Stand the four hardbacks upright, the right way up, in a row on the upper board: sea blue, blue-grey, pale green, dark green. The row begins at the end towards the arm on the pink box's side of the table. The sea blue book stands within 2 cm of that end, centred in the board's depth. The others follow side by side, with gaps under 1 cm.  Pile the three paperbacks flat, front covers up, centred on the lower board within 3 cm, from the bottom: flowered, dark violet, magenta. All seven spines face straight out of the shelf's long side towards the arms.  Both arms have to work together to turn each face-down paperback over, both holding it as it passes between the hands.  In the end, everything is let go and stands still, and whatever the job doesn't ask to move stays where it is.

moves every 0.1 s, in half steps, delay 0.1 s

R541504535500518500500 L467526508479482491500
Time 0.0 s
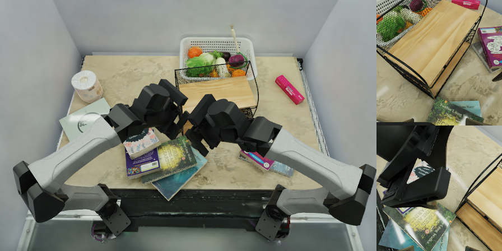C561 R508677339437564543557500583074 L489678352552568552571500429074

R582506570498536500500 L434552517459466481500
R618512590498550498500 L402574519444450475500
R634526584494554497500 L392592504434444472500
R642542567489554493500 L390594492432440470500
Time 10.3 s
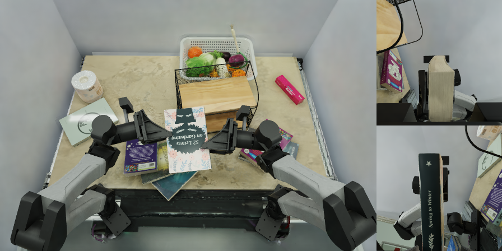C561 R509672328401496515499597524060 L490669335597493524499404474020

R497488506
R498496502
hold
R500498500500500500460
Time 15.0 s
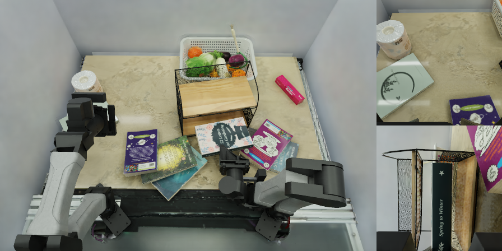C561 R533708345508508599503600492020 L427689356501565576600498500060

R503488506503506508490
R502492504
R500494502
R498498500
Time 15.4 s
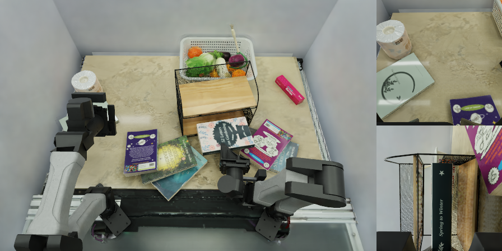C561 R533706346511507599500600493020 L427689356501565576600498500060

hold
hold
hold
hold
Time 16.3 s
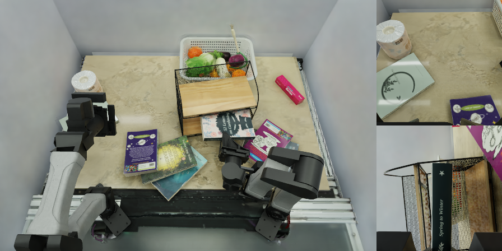C561 R535704359520506598490599496020 L427689356501565576600498500060

R445522592494476485490
R446522585493476489490
R450524579489478489490
R455532562481480490490
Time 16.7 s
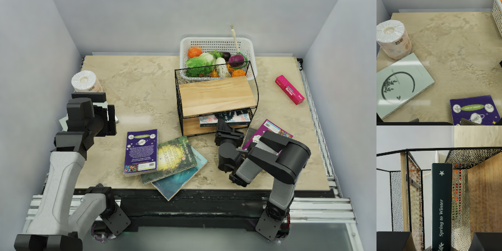C561 R531706377519509598496600492020 L427689356501565576600498500060

R459536545475480491490
R464534533471482496490
R467520528474484503490
R466500531477488511490
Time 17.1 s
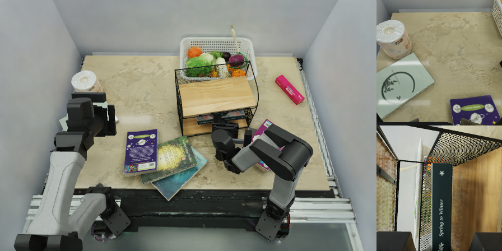C561 R530717383518526595508596472020 L427689356501565576600498500060

R466494535477490513490
R469490522486490514490
R473494511494490513490
R478496503497490510490
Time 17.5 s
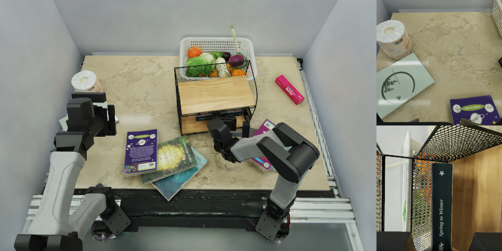C561 R528717387518536592505593463020 L427689356501565576600498500060

R480494501499490508490
R484494502501492506490
R484494502501492504490
R488494502501494504490
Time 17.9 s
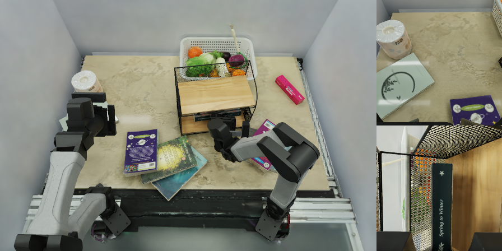C561 R527717387515537592505592462020 L427689356501565576600498500060

R490494501
R494494501
R496496501
R496496501
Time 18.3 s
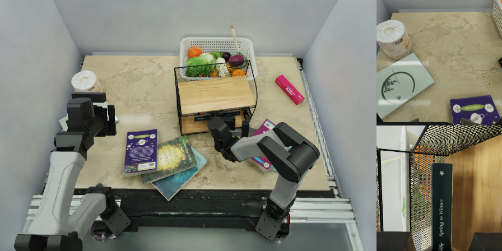C561 R526717387513537592504592462020 L427689356501565576600498500060

R496496501
R496496501
R496496501
R496498501
R496498501
hold
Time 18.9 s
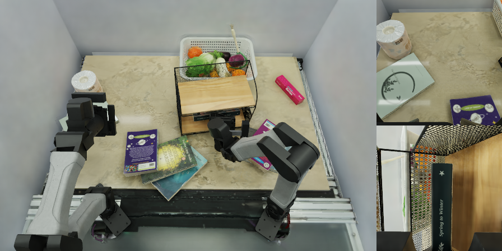C561 R526717388513537592504593462020 L427689356501565576600498500060

hold
R498508498496500499528
R499518496490500497528
R499530496481500496525
R507548491475500493500
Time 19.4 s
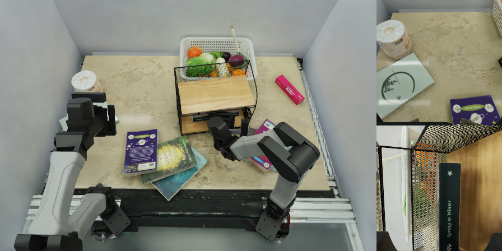C561 R525717388512539591505592461047 L427689356501565576600498500060

R508542487477502497500
R513542478479504497500
R517536462483504496500
R520528451490504497500
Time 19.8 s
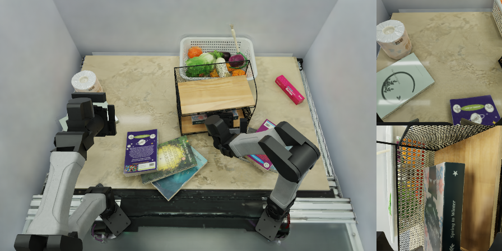C561 R524721386512548587507587451048 L427689356501565576600498500060

R523516441492504497500
R529524428491504493500
R535518423489506491500
R537506425491506489500
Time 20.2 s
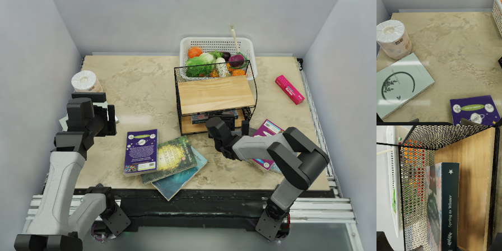C561 R524717381510548587504587451048 L427689356501565576600498500060

R537516443493508489500
R537540459492508487500
R538564467488508481500
R538564469488506481500
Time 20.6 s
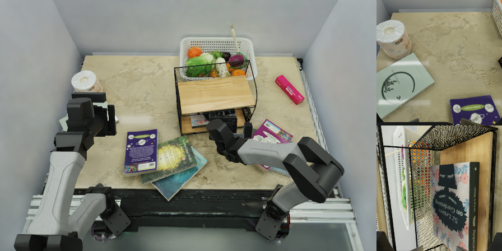C561 R524710377509547588501588453048 L427689356501565576600498500059

R536564467488506481500
R536564467488504481500
R529554474488504485500
R518534486493502491500
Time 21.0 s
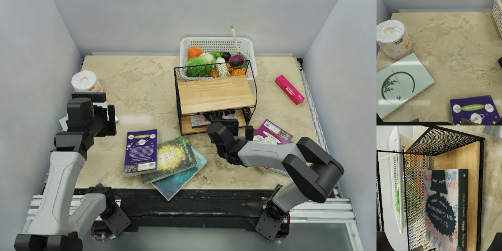C561 R528716374513550586505586449048 L427689356501565576600498500059

R507520493497502494500
R503516496
R502512498
R502508498
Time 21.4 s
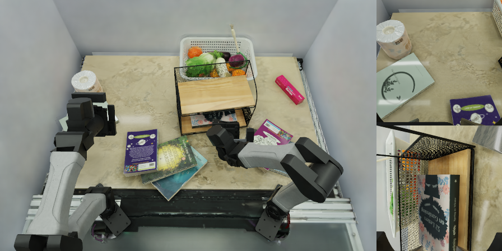C561 R529717373515550585506586449048 L427689356501565576600498500059

R500504500
R500504500
hold
hold
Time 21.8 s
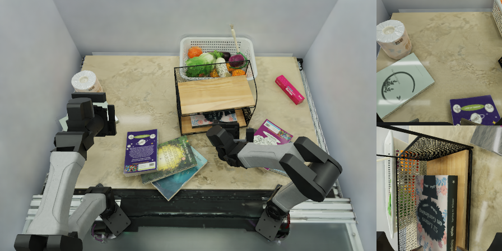C561 R529718373515550585506585448048 L427689356501565576600498500059

hold
hold
R524498495488484485500 L495552480475508493513
R549496488476470471500 L489602463448514486513
R570486479468454458500 L495632442432520472505
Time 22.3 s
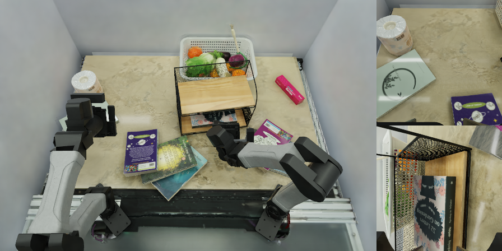C561 R531719372515553583511583445048 L425692354501570572600496502071

R570472477470442455500 L509638428428528461500
R566468467470432451500 L526620416435528448500
R568466461469424449500 L538596417446526438500
R566454463475420449500 L547568423459518431500
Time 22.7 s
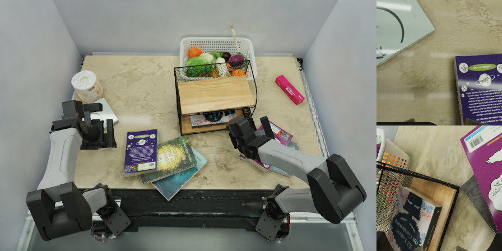C561 R548719366515567572542562434048 L424713341521591535597476504072

R563436474482418454500 L552548431469510427500
R567426475486416453500 L555526445478502426500
R577426474488414451500 L555512457486496425500
R581428468490410451500 L552498467493488428500
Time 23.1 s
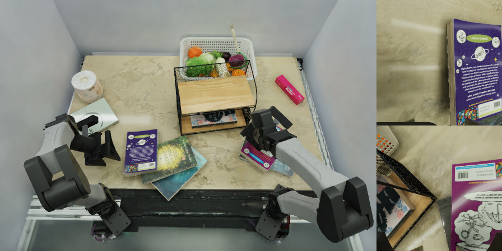C561 R563716358511578561575534443048 L430720330553583515582445515072

R584430465492408453500 L548490478497482432500
R576436464494410456500 L539484489503482443500
R568440465497412462500 L534484496506482451500
R538450485503432475500 L524488499508490469500
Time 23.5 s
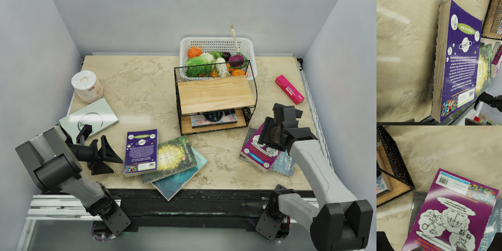C561 R580711347507585552597506478048 L436718326578560519554421529072

R517456506510454487500 L518494498510496481500
R500460516513472494500 L514498498509500491500
R500462516512484498500 L511500495505500493500
R500462516512490500500 L511500493501500494500
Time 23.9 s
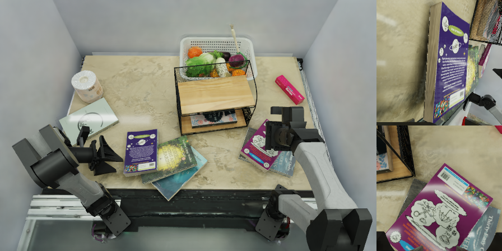C561 R582710346502586551600500495048 L437717327581555522549417527072

R500462516512494502500 L511502491
R500470514510496503500 L509502493
R499482506506498501500 L505500495
R498494502
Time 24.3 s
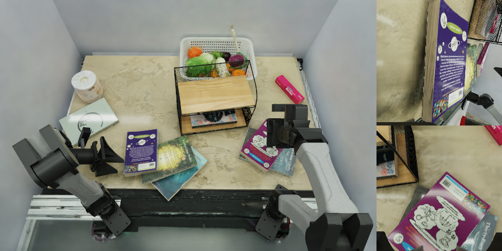C561 R581705348500583556600501498048 L439717326582553522547416527072

hold
hold
hold
L516510498502500502500
L532522498506500501500
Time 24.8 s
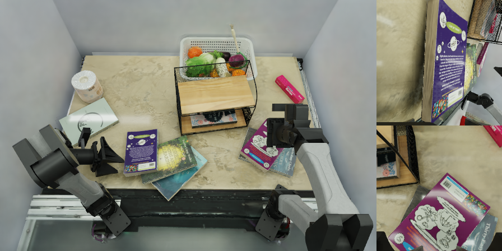C561 R581705348500583556600501498048 L439718325582552523546416527072

L541526503506500503500
L543518509
L542514515
L544514517
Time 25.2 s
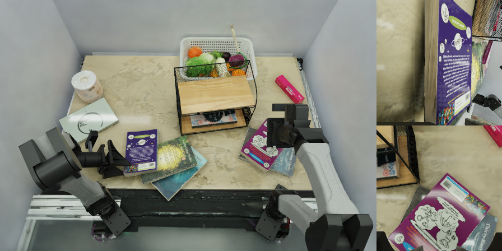C561 R581705348500583556600501498048 L445723325581553524549416522072

L532504512494496497500
L519494506491494495500
L507492507496496499500
L505496507
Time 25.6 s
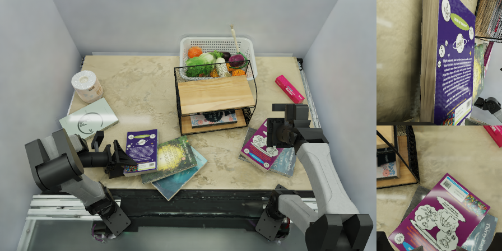C561 R581705348500583556600501498048 L449725326582553524547415525072

L503498508
L503498506
L501498504
hold
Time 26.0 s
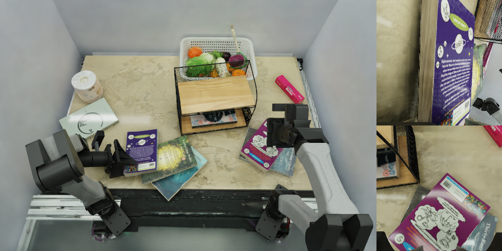C561 R581705348500583556600501498048 L449724327582553524547416526072

hold
hold
R467488539521502522512 L500498502502500498460
R431476579540504543512 L500496502502500498460
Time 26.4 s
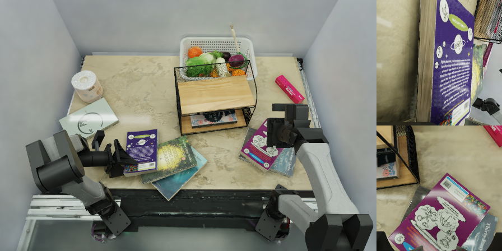C561 R581704349500582558600502498051 L449724327581553524547416525065

R401462591548500562505 L500486502502496488460
R384472569540492574500 L500480502503494479463
R378476540530484577500 L496478499500494472469
R376470524526476577500 L490476499504494467473
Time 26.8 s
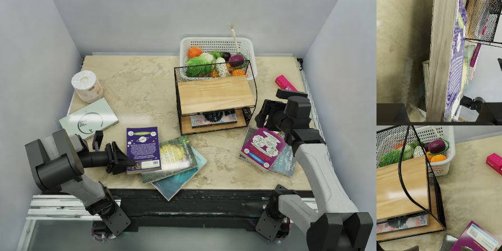C561 R569692369481553583596529503060 L452720327586543527536411527026

R379462499522468576500 L484470502508490471477
R383458483517462572500 L480468501513486476480
R388454456513454569500 L475454497515478488483
R389450438512446565500 L473442497518470496484
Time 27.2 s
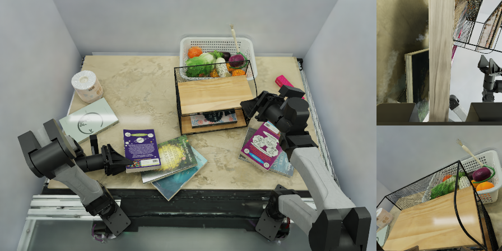C561 R549676375452513587574560531060 L451711326590524535511407534016

R398452408510436561500 L495444493525482505484
R403454385507428556500 L520450485527496509484
R416472360502420544500 L542460483530514510490
R426482344498416534500 L554462483531524508490
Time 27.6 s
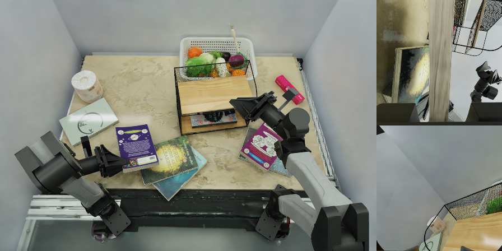C561 R536660366431482570543567560060 L452704324588524541514404526016

R443504336495416521500 L559456486531530502490
R457518334493418511500 L560448492528532498490
R473536370488436502500 L557440503532532496490
R482546406481454496500 L554428513533532494490
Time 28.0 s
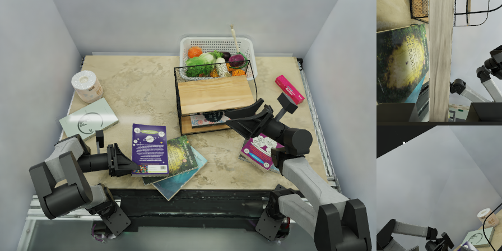C561 R526651339412462530502559581060 L462701317594527520528404498016

R489548449477472493500 L555412521535532488490
R494540470483484494500 L561400522532534486490
R498534482487490496500 L568384524538536485490
R498532486491494495500 L573370521540536485490
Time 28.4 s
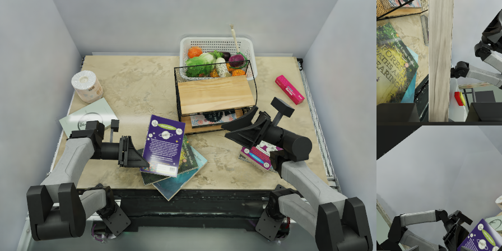C561 R525653334409465523495563577060 L470694320596527506527409469016

R499534490489496495500 L577354520544532480490
R499532490491496495500 L579348518548526480490
R499524492494496497500 L572348515544518478490
R497514494 L564356512540510479490
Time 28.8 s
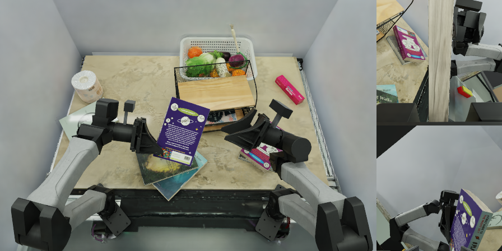C561 R525656333408467522495566575060 L485673326598518495509428431016

R498508496 L537402507521502487490
L514442502505498495490
L502468504
L501472506
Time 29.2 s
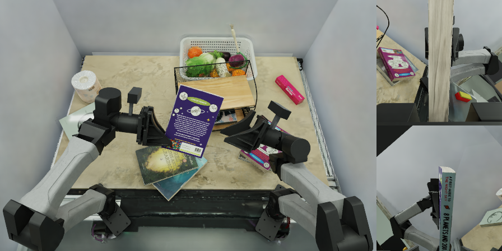C561 R525657332408467522494567574060 L490664327599514494505433426016

L501470504506500497490
L501470504508500497490
L500474502508500497490
L500486502
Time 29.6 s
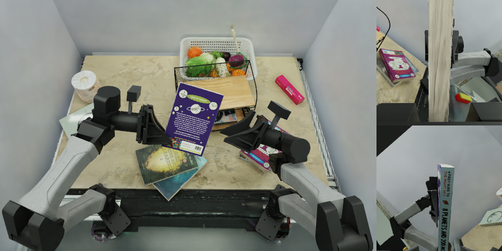C561 R525658332408467522494567574060 L490662328599514495506433426016

L500494500
hold
hold
hold
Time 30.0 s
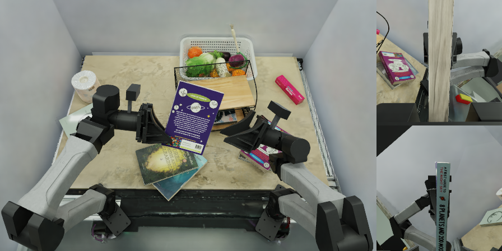C561 R525657332408467522494567574060 L490661328599513495505434425016

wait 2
R485488512502496498500
R470478520503492496500
R461466527507492493500
R459448529516492496500
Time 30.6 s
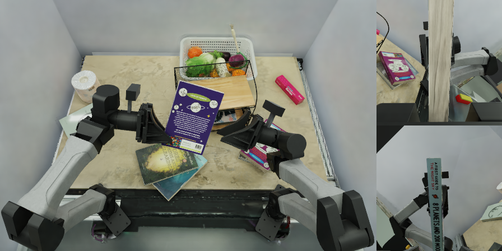C561 R521659333406471520493571570060 L490661328599513495505434425016

R459448523518496498500
R458454521516500500500
R460458519516504502500
R460456521515506504500
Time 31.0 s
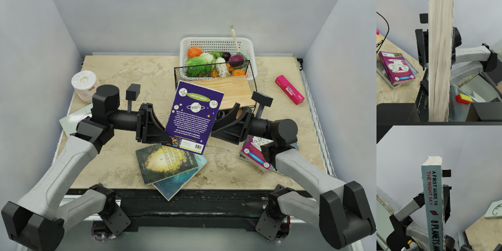C561 R514656335404474513491570571060 L490661328599513495505434425016

R474460521513508506500
R488464520513508506500
R496468517511508505500
R498466514509506505500
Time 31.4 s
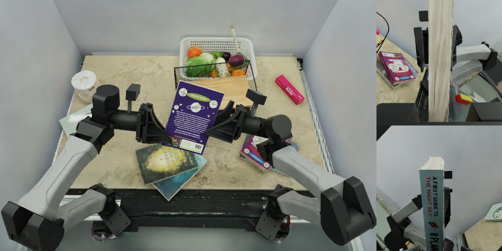C561 R510655336404474513491569572060 L490661328599513495505434425016

R498466512509506505500
R499466510509506505500
R499474508506504503500
R501486504
